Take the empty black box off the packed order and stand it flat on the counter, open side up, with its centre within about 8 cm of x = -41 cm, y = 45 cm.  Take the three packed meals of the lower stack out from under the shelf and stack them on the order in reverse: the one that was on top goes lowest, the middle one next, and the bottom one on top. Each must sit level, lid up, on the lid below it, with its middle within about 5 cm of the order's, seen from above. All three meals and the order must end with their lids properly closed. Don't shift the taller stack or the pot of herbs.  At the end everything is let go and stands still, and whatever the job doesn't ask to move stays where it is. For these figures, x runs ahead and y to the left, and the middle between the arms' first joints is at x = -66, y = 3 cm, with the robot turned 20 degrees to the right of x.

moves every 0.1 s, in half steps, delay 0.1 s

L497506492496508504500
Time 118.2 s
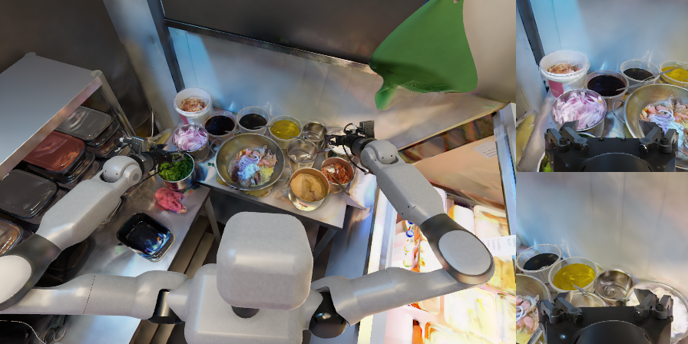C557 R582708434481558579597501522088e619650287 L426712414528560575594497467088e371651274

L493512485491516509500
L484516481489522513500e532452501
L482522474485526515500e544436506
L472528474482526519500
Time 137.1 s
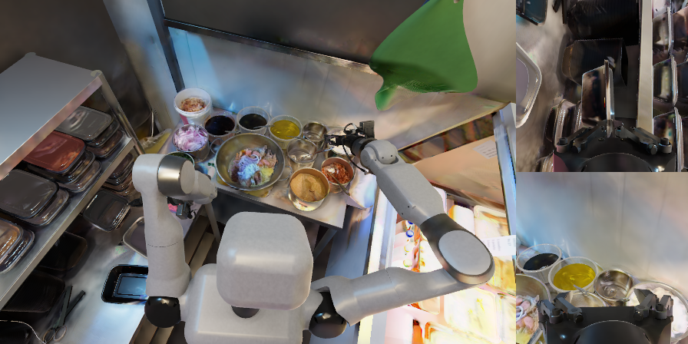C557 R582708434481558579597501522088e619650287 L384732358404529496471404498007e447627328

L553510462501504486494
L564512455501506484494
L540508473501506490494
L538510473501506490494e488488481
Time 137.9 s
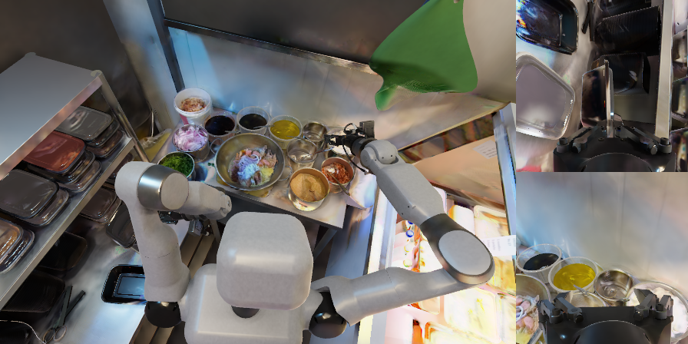C557 R582708434481558579597501522088e619650287 L403736345410543501457410499007e446622320

L538534479501504492494
L525540494e503524542
L530552498e503538562
L540558499498500496494
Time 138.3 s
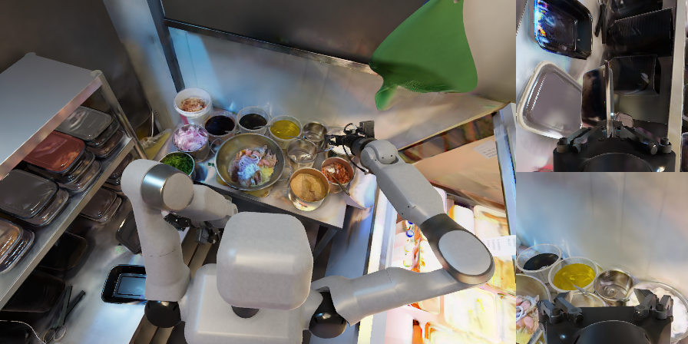C557 R582708434481558579597501522088e619650287 L408742342411545503455411499007e448624324

L540566499497500494494
L536566499498498494493
L532560497498498494493e498548554
L520538496498500494492e485532537
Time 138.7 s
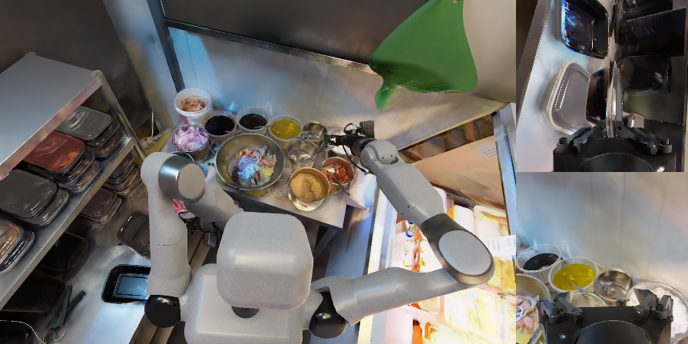C557 R582708434481558579597501522088e619650287 L414753342411546503454411499009e451633335

L516534497498500494492
L514534497
L516536497
L514532497e488526525
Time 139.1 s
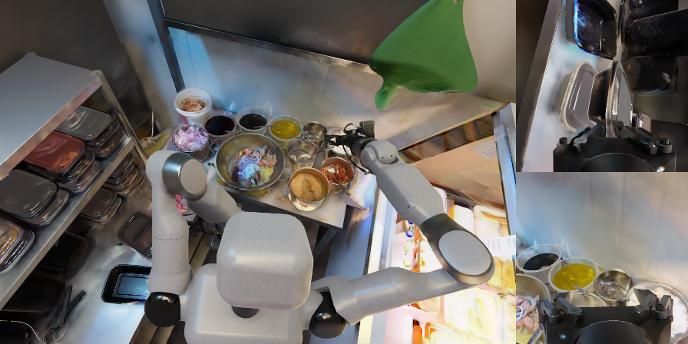C557 R582708434481558579597501522088e619650287 L416757342411546503454411500009e451637339

L512528499498500494491e482522523
L512526497498498494491
L512524497
L514526497
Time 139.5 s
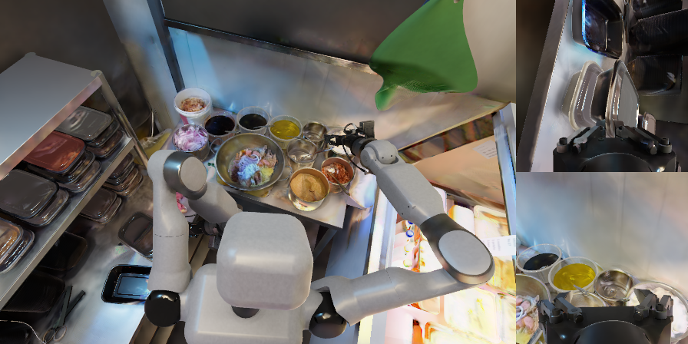C557 R582708434481558579597501522088e619650287 L416760342411546503454411500010e450641342

L512522497
L510516499500500494522e487510509
L508514499500500494522e483508509
L506510495500498496519
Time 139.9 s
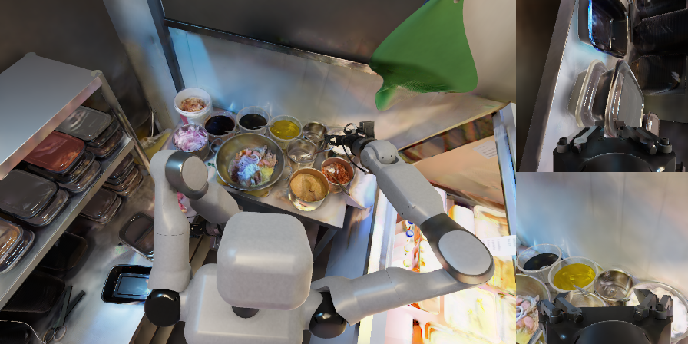C557 R582708434481558579597501522088e619650287 L417762343412548503452412499029e450643344

L504508494498498498505
L504506494
L504506498
L502504498
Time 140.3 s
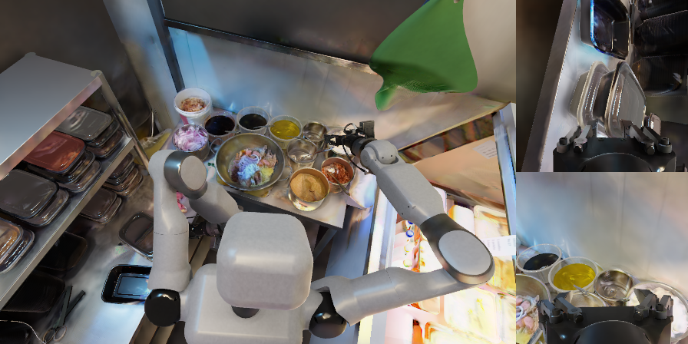C557 R582708434481558579597501522088e619650287 L418763342412548503452412500031e449643344

hold
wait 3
L518498520500500494500
L535496539501500490500
L517490562503498492500
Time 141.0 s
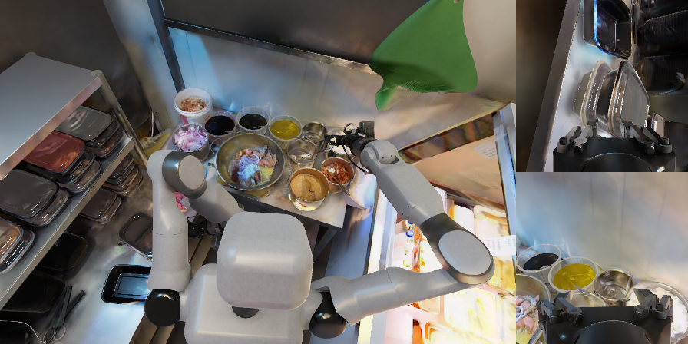C557 R582708434481558579597501522088e619650287 L421763345414552502448414500031e447642344

L490486569
L479484564502496502500e497492494
L463486555502496506500e504496496
L448488552501496508500
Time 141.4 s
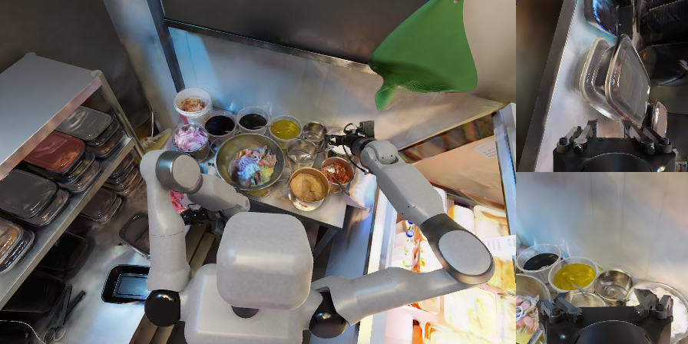C557 R582708434481558579597501522088e619650287 L417761359414551501449414499031e444642343

L440490547501496510500
L438492543499496510500
L434492541499496510500
L433492539501494510500e503510508
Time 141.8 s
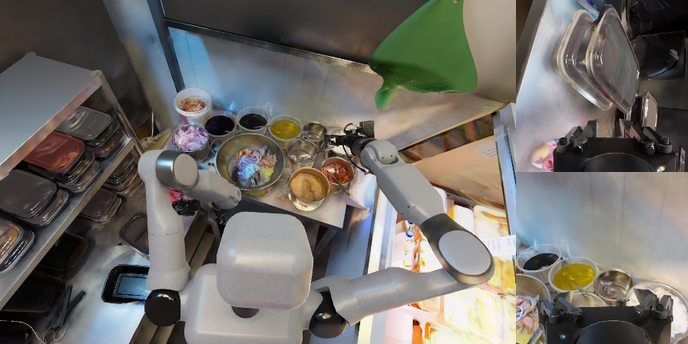C557 R582708434481558579597501522088e619650287 L406760367412547499453412498031e443643345

L433494535499496512500e509512511
L433492539499498512500
L433496535499496512500
L431496532501496512500
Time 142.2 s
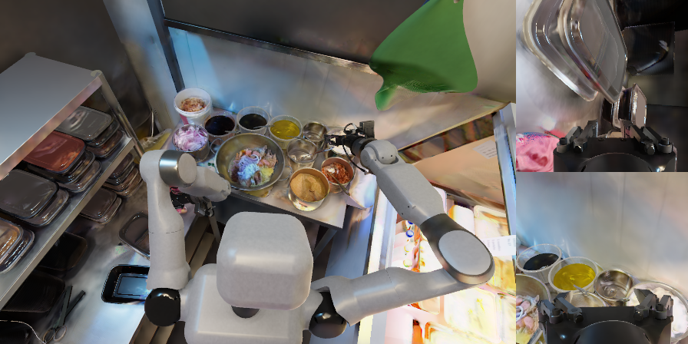C557 R582708434481558579597501522088e619650287 L394759374408540496460408498031e442646347

L429498530501496512500
L429498528499496510500
L429498528499496510500e499524516
L430498526499496510500e503526516
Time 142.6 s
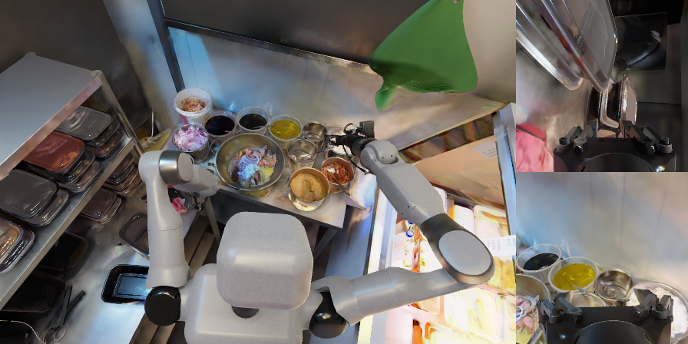C557 R582708434481558579597501522088e619650287 L380759380406534494466406497031e439651350

L434496525499498512500
L455498516499498508500
L463502509500498506500
L463502509
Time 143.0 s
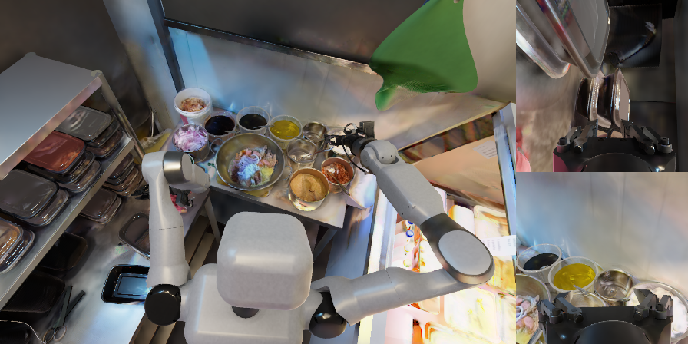C557 R582708434481558579597501522088e619650287 L370759383404529493471404497031e438655352

L463502505500498504500
L470500504
L476500504500500504500
L480498502e508510505
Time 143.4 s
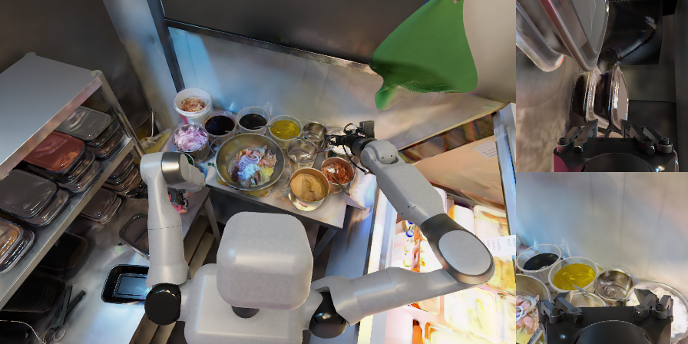C557 R582708434481558579597501522088e619650287 L365760384404527492473404496031e436658353

L482500503500500504500e510508505
L484496505
L484498503
L484498503500500504500
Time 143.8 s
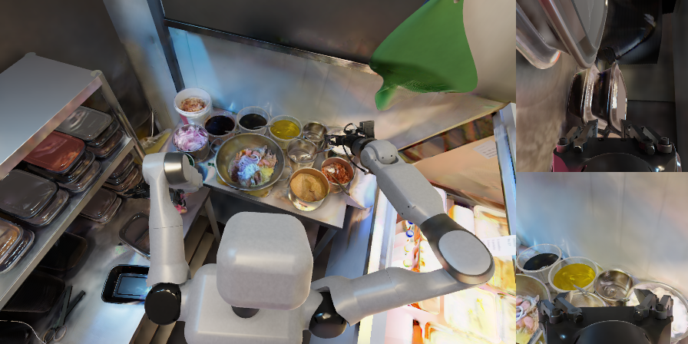C557 R582708434481558579597501522088e619650287 L362760385404526492475403496031e437659354

L488498501
L494498502
L496496502
L498496500
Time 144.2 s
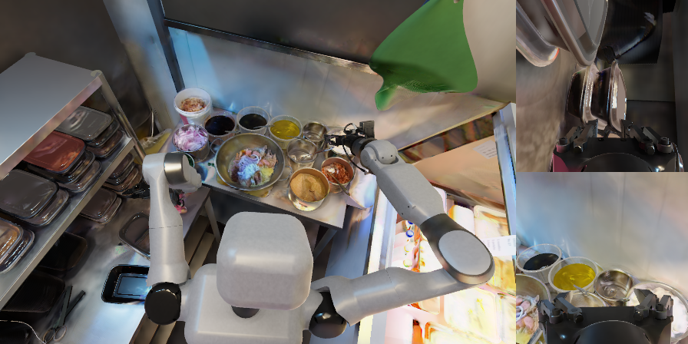C557 R582708434481558579597501522088e619650287 L361760385403525491476403496031e436660355

L498494500
L498494500
L498496500
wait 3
L484504499
L468508497
L460512493
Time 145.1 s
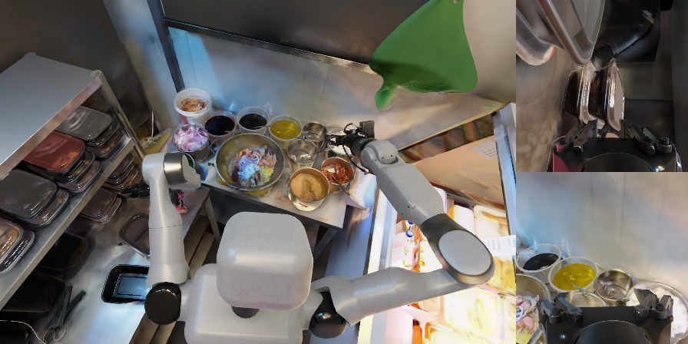C557 R582708434481558579597501522088e619650287 L356760385403524492476403497031e435661355

L462512495
L470510496
L478510496
L486508499
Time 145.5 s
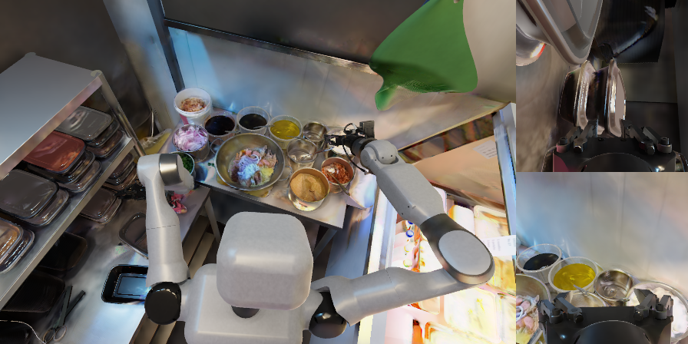C557 R582708434481558579597501522088e619650287 L351762384403524492477403497031e432662355

L490506499
L494504500500500498468
L496504500500500498468
L498502500500500498479
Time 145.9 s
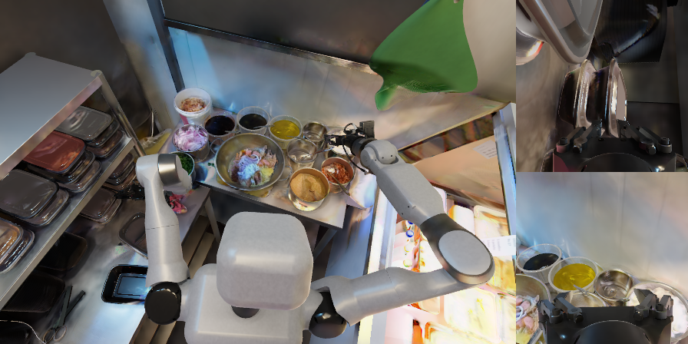C557 R582708434481558579597501522088e619650287 L350762384403524492476403497008e431662355

L500502500500500500492
L500502500500500500492
L500502500500500500492
L500490500
L500480500500500502492
L500458500499500508492
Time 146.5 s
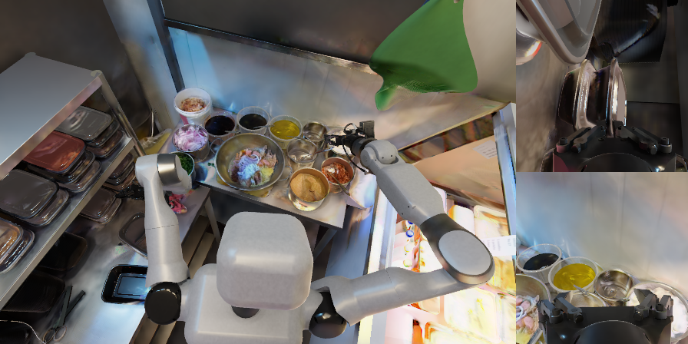C557 R582708434481558579597501522088e619650287 L350761384403524492476403497008e431660354

L500442500499500510492
L500422500499500512493
L500406500499500516493
L500436502501500512493e529476490
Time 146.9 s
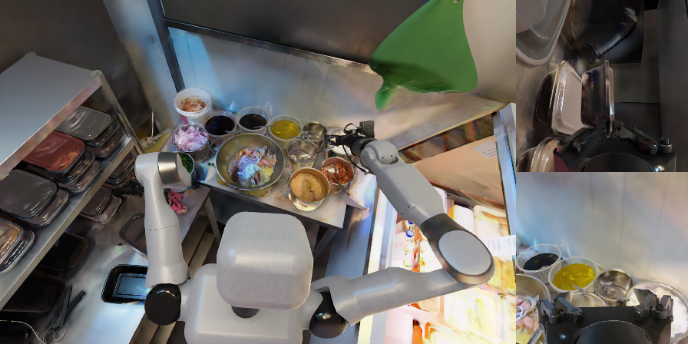C557 R582708434481558579597501522088e619650287 L350746384402516491485401498007e434656352

L500474502e520492498
L500494500
L500496500
L500496502
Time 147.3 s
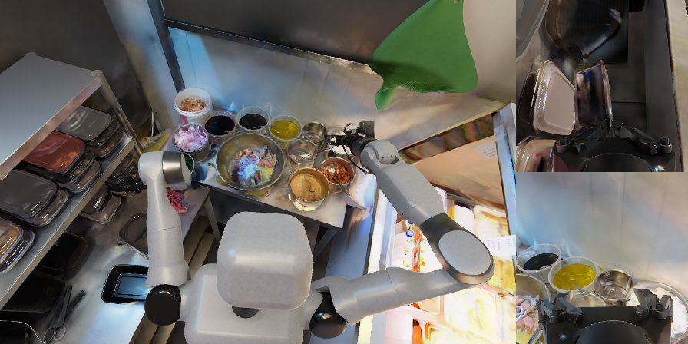C557 R582708434481558579597501522088e619650287 L350745384401515491485401497007e436654351

L500496502
L500496502
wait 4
L509488485500500498494
L520478472500502496494
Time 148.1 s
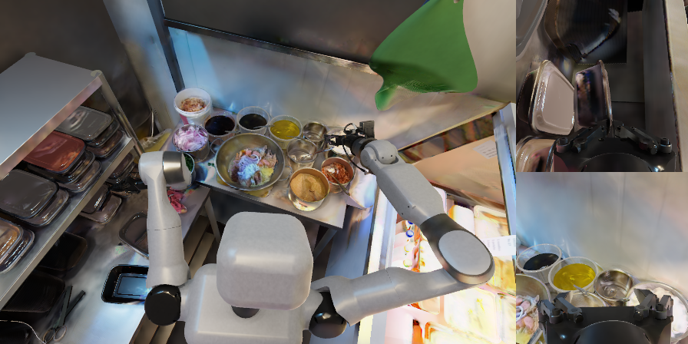C557 R582708434481558579597501522088e619650287 L351744383401514491486401497007e437651349

L540460451499504490494
L555452438499506486494
L566444433501508484494
L572446432501508484494
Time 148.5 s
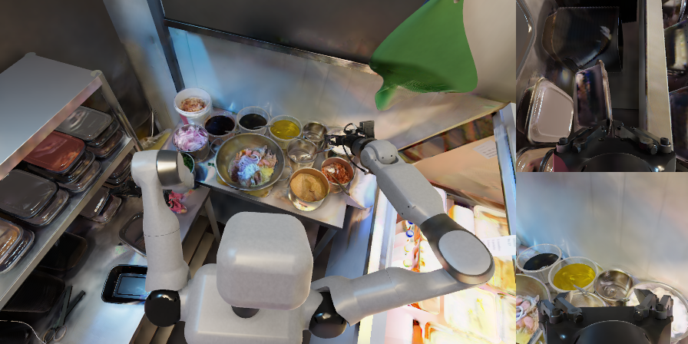C557 R582708434481558579597501522088e619650287 L360734372402522495478402498007e439637338

L567454443501508486494
L560464455499508486494e489438419
L556468458499506488494e480448420
L534482475501504492494
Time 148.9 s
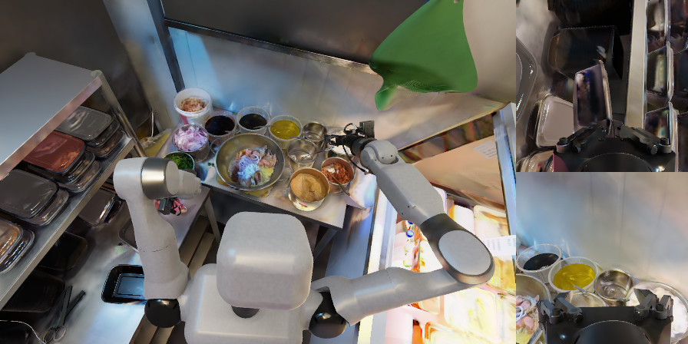C557 R582708434481558579597501522088e619650287 L372725361405530499470405498007e440623321

L536482475501506492494
L547476466499506490494
L557470461499508488494
L536482479501506492494
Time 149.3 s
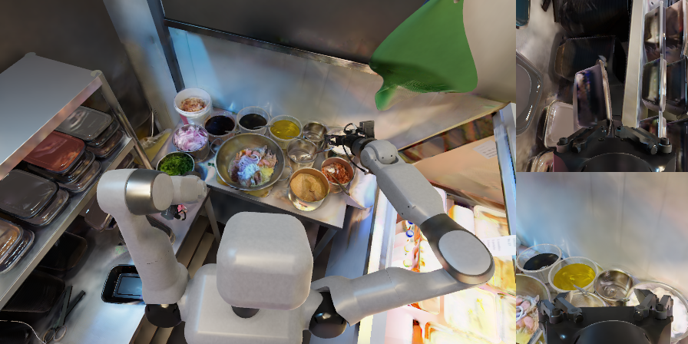C557 R582708434481558579597501522088e619650287 L380721355407536502464407499007e439617311

L538486475501506492494e490482449
L551486464499506490494e491480437
L560482459499508488494
L536488479500506494494
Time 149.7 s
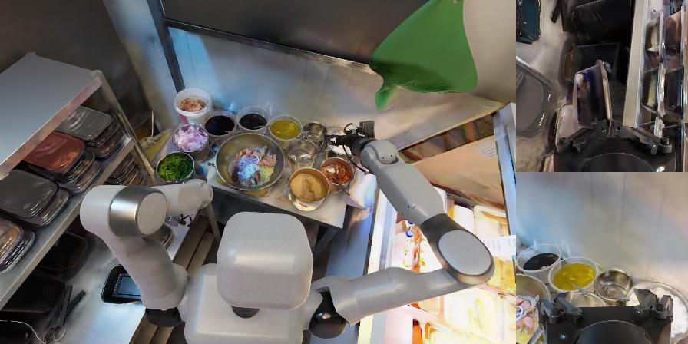C557 R582708434481558579597501522088e619650287 L389718349409542505458409501007e439613299

L538494477500506494494
L551498462499506492494
L540498471498506494494
L521514490e490502505
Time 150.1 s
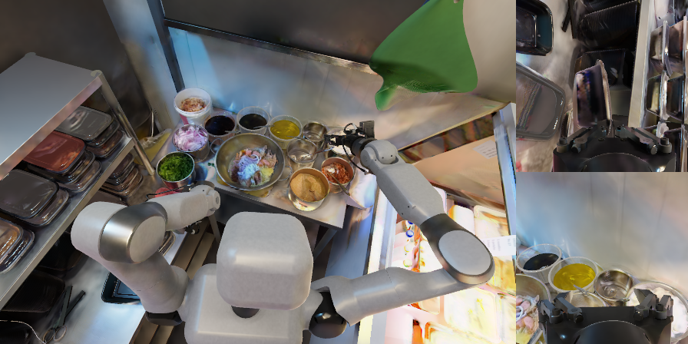C557 R582708434481558579597501522088e619650287 L396717343411545508455411501007e441611292

L514532495e487506535
L527540494
L539538495
L548542498
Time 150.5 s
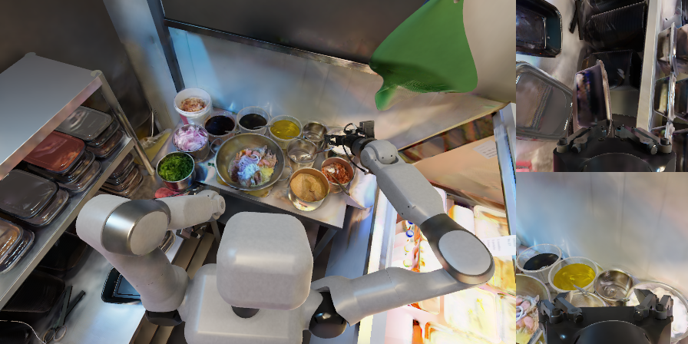C557 R582708434481558579597501522088e619650287 L401723342411545507455411501007e443613298

L552550498498502496494e521518562
L552562498498502494494e510524573
L550568496498502494494
L535548495
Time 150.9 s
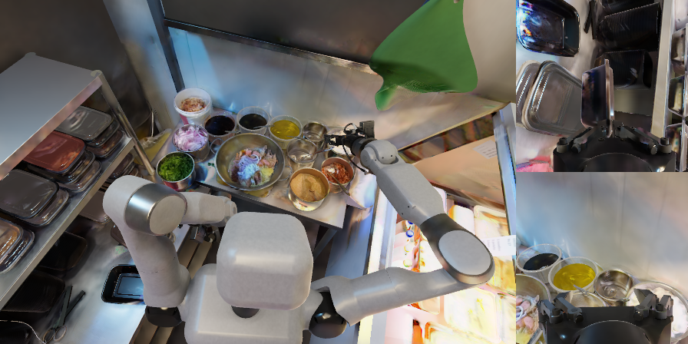C557 R582708434481558579597501522088e619650287 L410733342411545508454411501007e448617310

L530550496496502496494e501528560
L530556496e492534570
L531558494497500494493
L518536495496500496492
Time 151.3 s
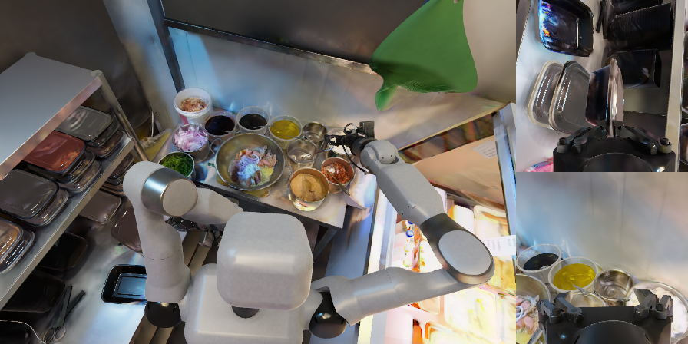C557 R582708434481558579597501522088e619650287 L414740342412546508454411501008e450622320

L514532497
L514534497e485524537
L514532497e483524537
L512530495498502494492
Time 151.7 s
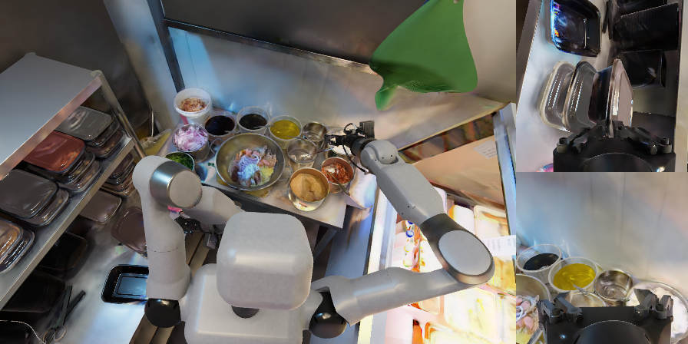C557 R582708434481558579597501522088e619650287 L416745342412546508454411502009e451626327

L512524497
L510524497
L510524497e492518521
L510524497e488518523
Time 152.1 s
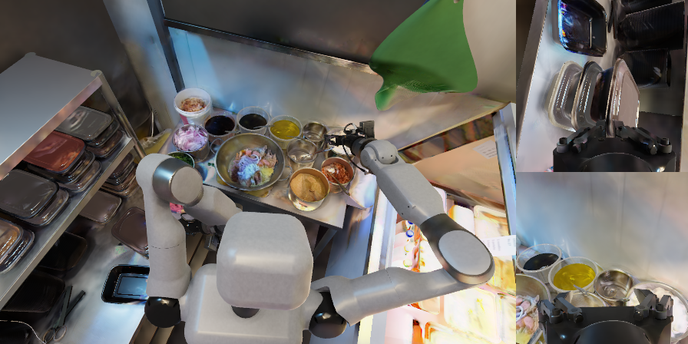C557 R582708434481558579597501522088e619650287 L416748342412547509453412502009e450629330

L510518497
L508512499498500496523
L506510498498500496523
L506508498498500496519
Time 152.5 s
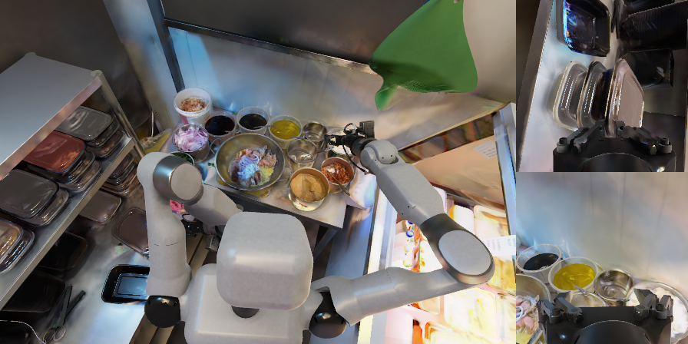C557 R582708434481558579597501522088e619650287 L417750341412547508453412502027e450630332

L504508498498500498505
L504506498
L504504498
L502502498
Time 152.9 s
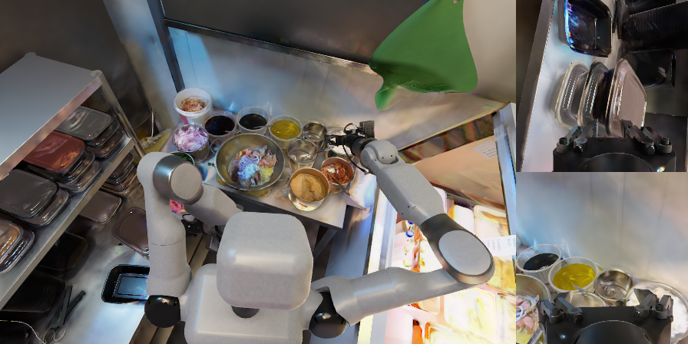C557 R582708434481558579597501522088e619650287 L418750341413548508452412502031e449631332

hold
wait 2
L521498518498500494500
L541496537499500488500
L525498562503498492500
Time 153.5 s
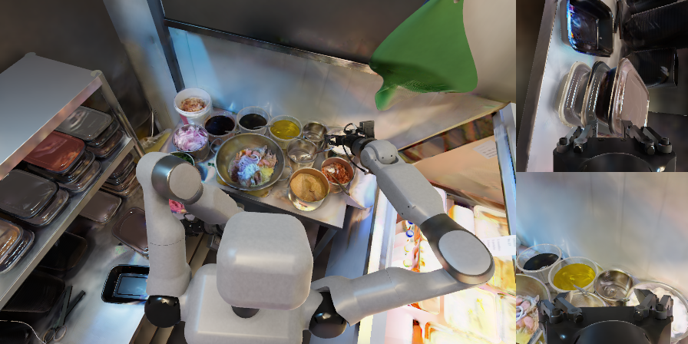C557 R582708434481558579597501522088e619650287 L422750346415552508448415504031e448631333

L496504572502496498500
L481508567502494502500
L463512555502494504500
L448516546502496504500
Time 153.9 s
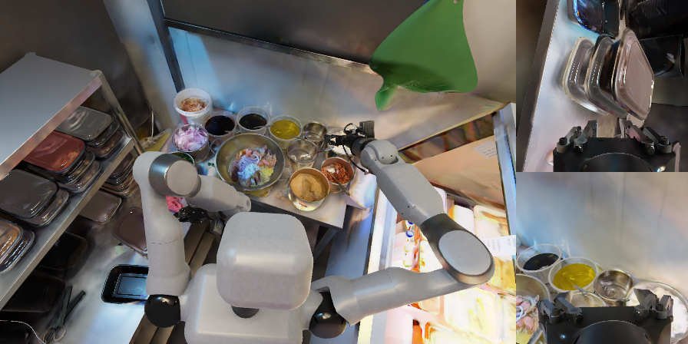C557 R582708434481558579597501522088e619650287 L418752359414551506449414502031e445633335

L438520541500494504500e488520519
L460512525e499512512
L458510527502496504500
L447516532502498506500
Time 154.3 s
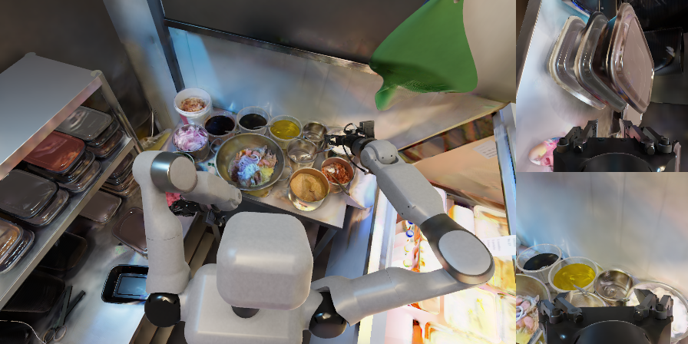C557 R582708434481558579597501522088e619650287 L409755365413549505451413501031e443637339

L433520533500494506500
L456512520
L456512520502496504500
L446516528502498506500
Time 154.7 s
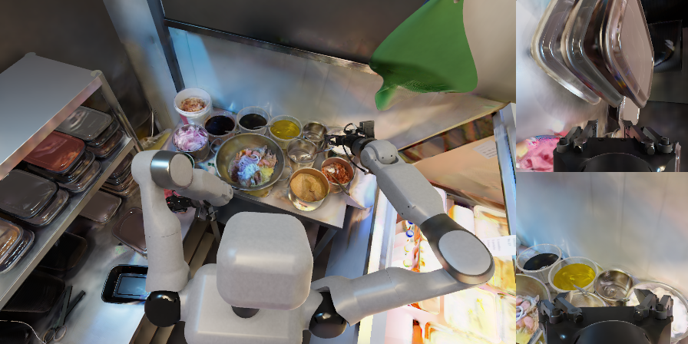C557 R582708434481558579597501522088e619650287 L400758370412547503453412500031e440640342

L431520529500496506500
L454512518
L454512518500496504500
L444516525500496504500
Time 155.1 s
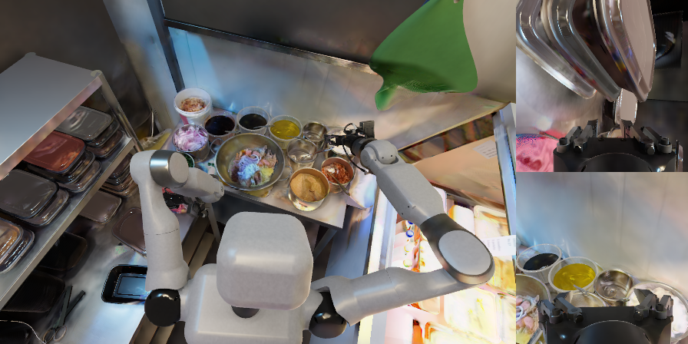C557 R582708434481558579597501522088e619650287 L389762375410544501456410499031e436645346

L430520526502494506500
L453512516502496504500
L455514514500496504500
L442518521500498504500
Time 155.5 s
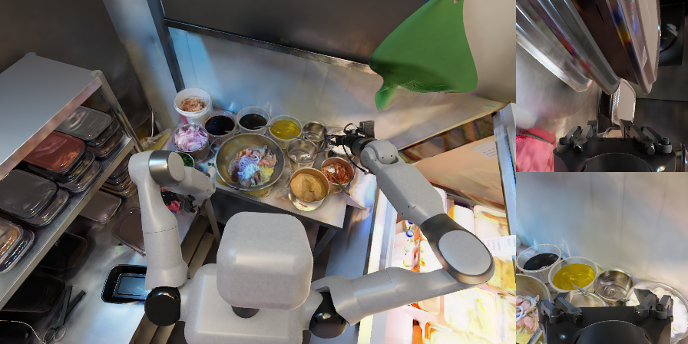C557 R582708434481558579597501522088e619650287 L380764379409542499458409498031e433650348

L432520521500496506500
L451514514e497524514
L461512511e499518510
L461508509502498504500
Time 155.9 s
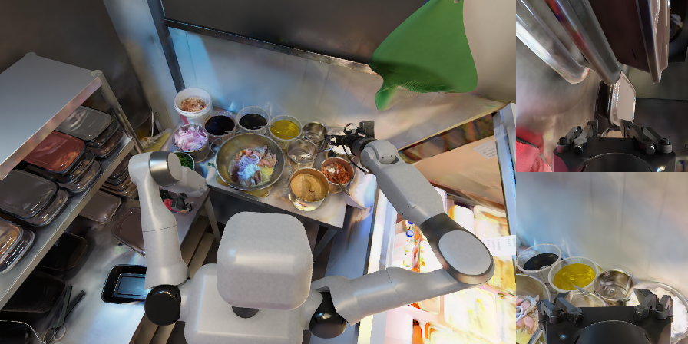C557 R582708434481558579597501522088e619650287 L369768382408540497460408498031e430655351

L461510505
L469510506
L476506504500500502500
L480504502
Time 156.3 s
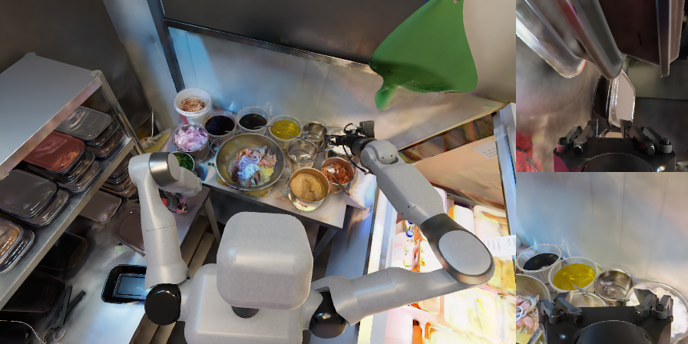C557 R582708434481558579597501522088e619650287 L364770383408539497461408497031e429657352

L482504503
L482504503500498502500
L482504503
L482504503
